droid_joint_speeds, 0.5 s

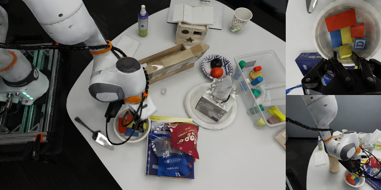R joints 2 23 -24 -140 -17 172 13, 482 -212 60, 10 -24 -97, 29 94 -20, 44. Camera 468 -476 909, 3 43 -90, 100 -6 0

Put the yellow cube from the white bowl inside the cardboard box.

[0.00, 0.01, 0.00, 0.00, 0.00, 0.00, 0.01, 0.94]
